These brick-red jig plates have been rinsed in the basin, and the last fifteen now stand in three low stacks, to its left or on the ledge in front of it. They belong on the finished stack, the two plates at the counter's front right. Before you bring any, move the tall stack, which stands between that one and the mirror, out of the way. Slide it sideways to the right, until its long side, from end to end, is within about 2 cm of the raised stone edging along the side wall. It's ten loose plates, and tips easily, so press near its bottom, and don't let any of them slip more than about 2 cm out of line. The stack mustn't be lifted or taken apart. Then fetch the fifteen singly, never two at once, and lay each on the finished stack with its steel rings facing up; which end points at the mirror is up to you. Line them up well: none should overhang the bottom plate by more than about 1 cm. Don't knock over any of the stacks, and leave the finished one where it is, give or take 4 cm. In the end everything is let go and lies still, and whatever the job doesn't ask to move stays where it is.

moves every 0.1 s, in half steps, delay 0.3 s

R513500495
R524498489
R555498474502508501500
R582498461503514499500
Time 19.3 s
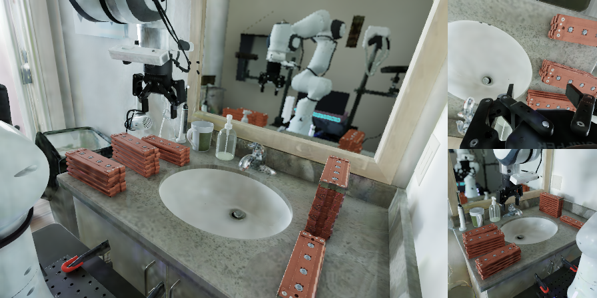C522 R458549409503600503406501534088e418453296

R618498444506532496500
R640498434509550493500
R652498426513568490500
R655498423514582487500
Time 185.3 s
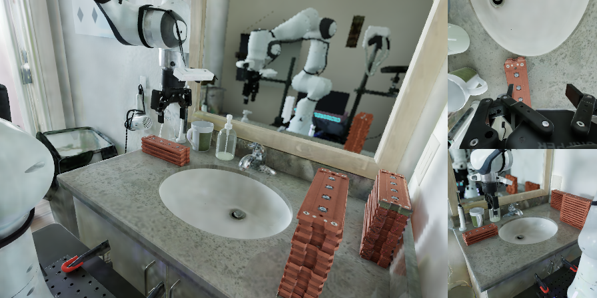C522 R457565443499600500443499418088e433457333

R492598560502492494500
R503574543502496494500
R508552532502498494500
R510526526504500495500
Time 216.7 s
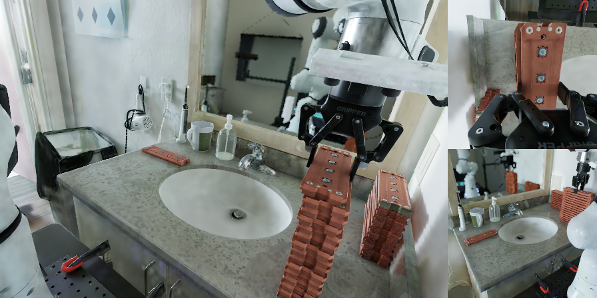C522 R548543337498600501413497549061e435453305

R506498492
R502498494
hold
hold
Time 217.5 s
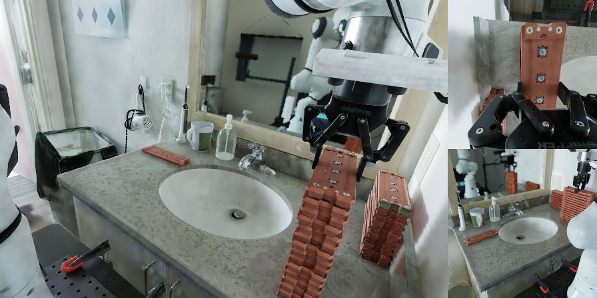C522 R550543335500600500413500549061e435453305

hold
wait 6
R497500501500498500514
R497500501500498500513
R497502503500498500513
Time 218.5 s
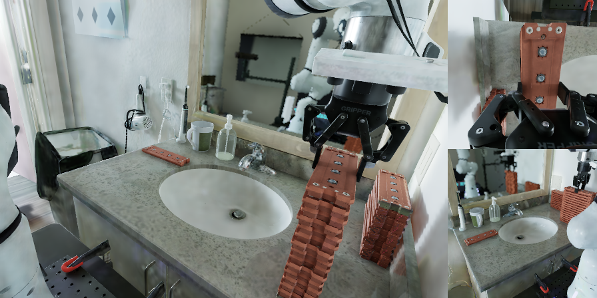C522 R550543335500600500413501550061e435453305

R497502501500500500507
R497506501
R498508499
R498508499
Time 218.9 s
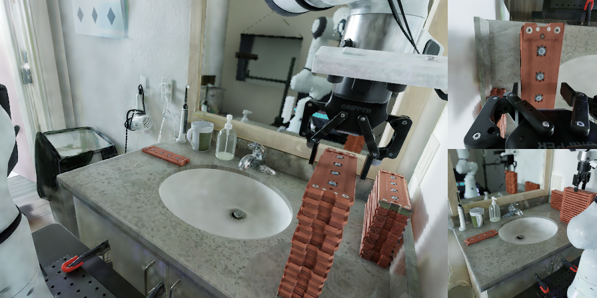C522 R550542336501600500413501550074e435453305

R498508499
R498506499
R500504500
hold
R498488506500500500514
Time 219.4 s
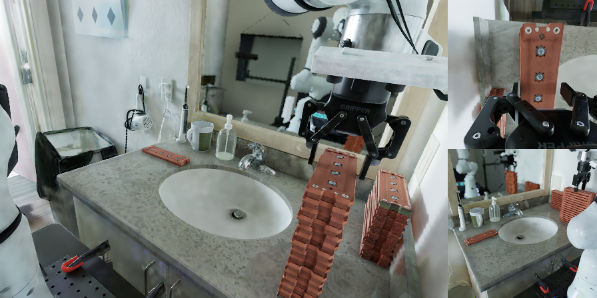C522 R549542336501600500413501550074e435452305

R496474509500500500514
R478454532500500500511
R458434552
R427424584499494502500
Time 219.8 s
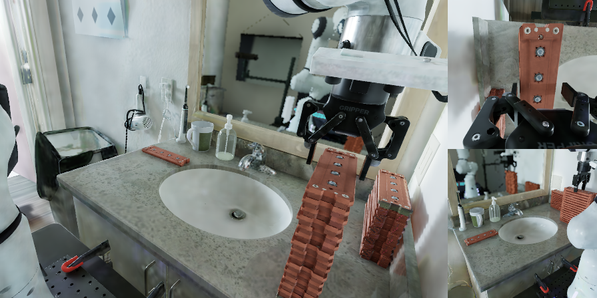C522 R549542336501600500413501549086e434452304

R405422605499488502500
R390430618499480502500
R384442624499474502500
R380458623498464504500
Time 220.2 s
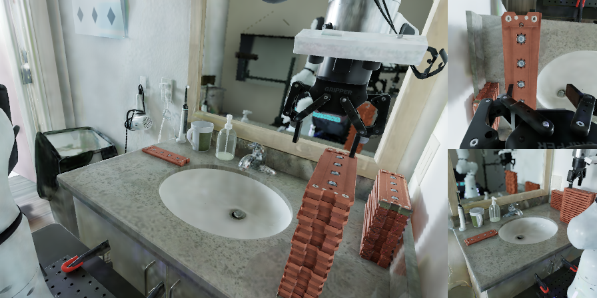C522 R542534348501600500412501547088e430452303

R377472624498458504500
R376484625500452504500
R376490627500446504500
R376498627501442507500
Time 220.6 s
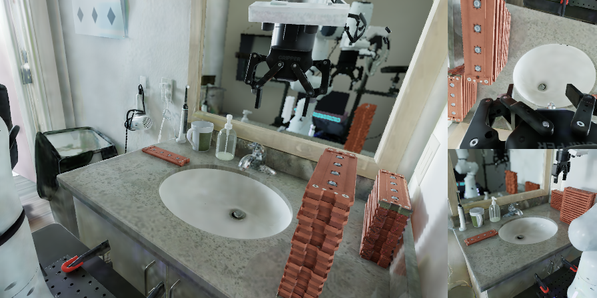C522 R525527369503600499405503531088e425452302

R377502628501438509500
R379512629502438510500
R382520632502436510500
R389530637502436510500
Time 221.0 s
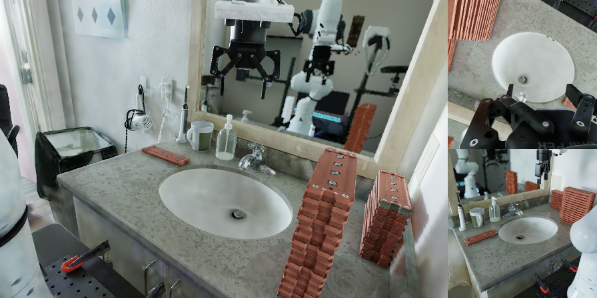C522 R507526390504600499400504505088e423452303

R393538643502436510500
R398548646501436509500
R402556647501436509500
R405570646501436509500
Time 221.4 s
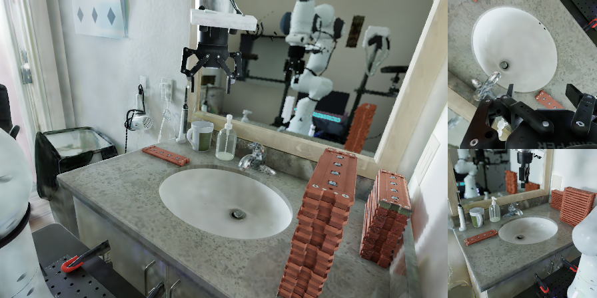C522 R488530409504600499404504474088e424452307

R408580643501436509500
R416594636501438509500
R421606629501438509500
R432622619499442508500
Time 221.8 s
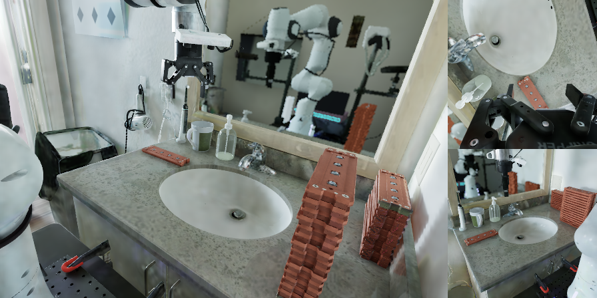C522 R472541428504600499416503445088e428453318

R440634609499446506500
R454648596498454504500
R461656586498460504500
R474656570498470504500
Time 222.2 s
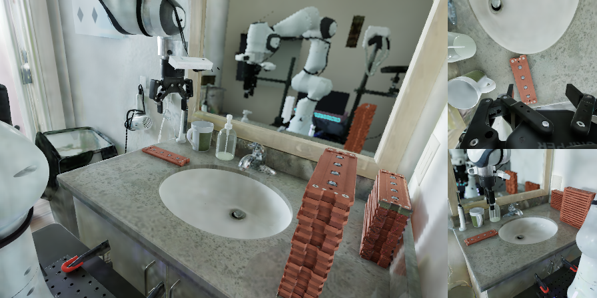C522 R458559444502600500435501424088e433457332

R482652557500478504500
R494632543501486503500
R500614535501490503500
R506584527499494502500
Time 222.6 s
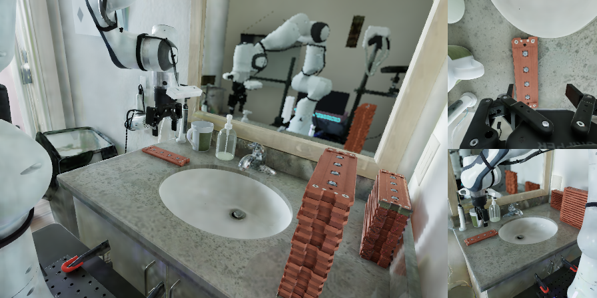C522 R451583453501600500448500415088e437463346

R508560523
R510532522
R511514520
R512502518
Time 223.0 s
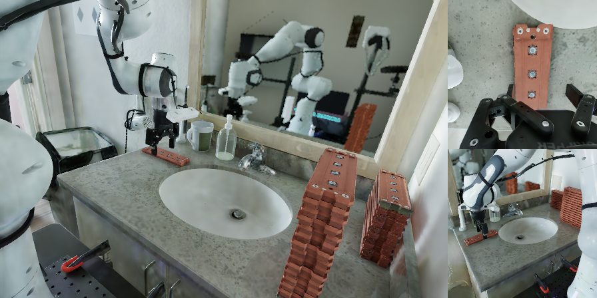C522 R450599454500600499450499413088e440469354

R511500516
R512500514
R510502511
R508504506
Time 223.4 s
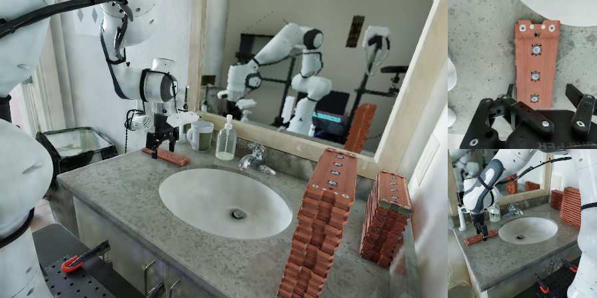C522 R450600456500600500450500413088e441471356

R504504502
hold
hold
R499498497
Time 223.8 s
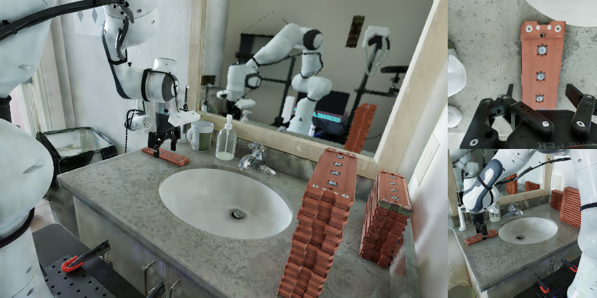C522 R452600457500600500450500413088e441471357

R499496497
R500496496
R500498496
R500498496
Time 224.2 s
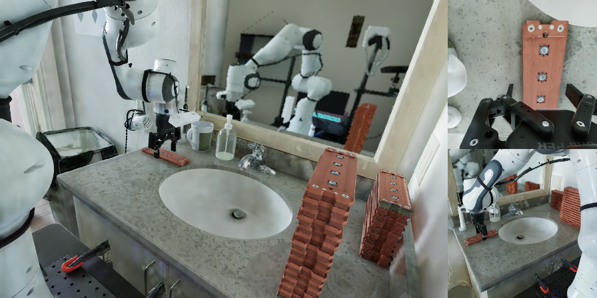C522 R452601457500600500451500413088e441472358

hold
hold
hold
hold
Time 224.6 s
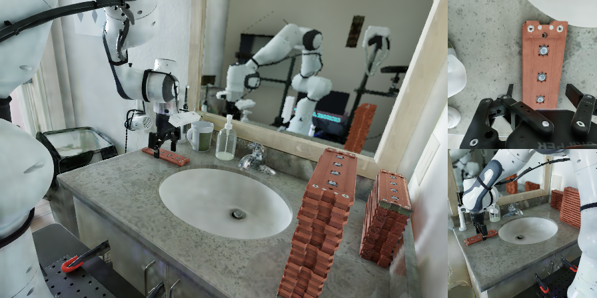C522 R452601457500600499451500413088e441472358

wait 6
R498498499502500501460
R499498497500500500460
R499498497500500500460
R499500497500500500460
R499500497500500500460
R498502499502500501460
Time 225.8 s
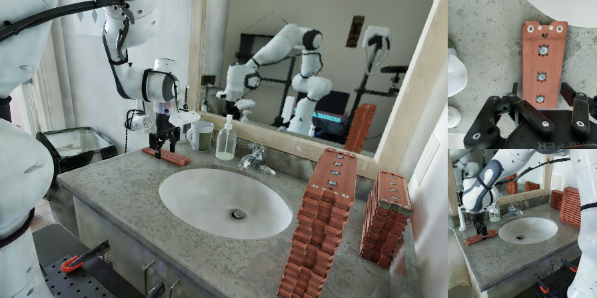C522 R452600457500600500451500413065e441471357

R500502500502500501460
R500502500502500501460
hold
hold
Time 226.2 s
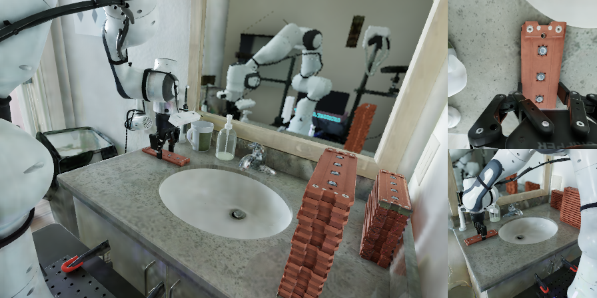C522 R452600457500600499451500413061e441471357

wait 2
R502488496
R502474494
R515448480
R525424467
R546400439500508500490
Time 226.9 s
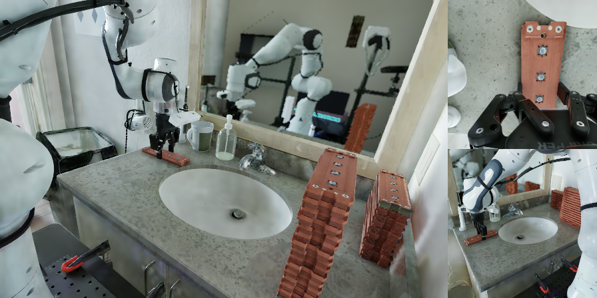C522 R452600457500600500451500413061e441470356

R559384412497512501490
R571380391497522501490
R576382378497530501490
R579390371498542499490
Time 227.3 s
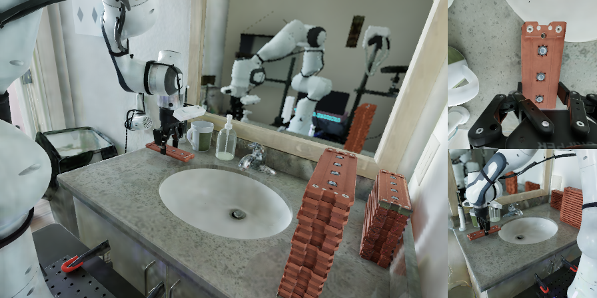C522 R459590451500600501449501414061e440465348

R580396369498550499490
R580404369498560499490
R580406369499566502490
R579410371499568502490
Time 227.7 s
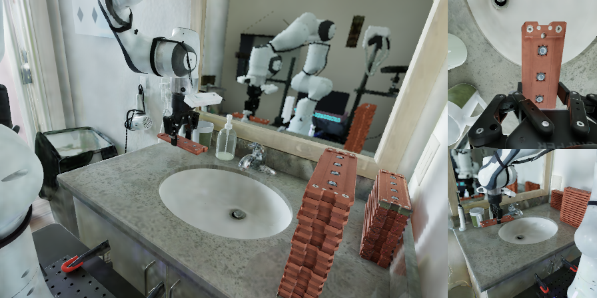C522 R473574434500600501435501424061e437457333

R581412374499570502490
R582416374500570500490
R583418377500572500490
R583422377497572501490
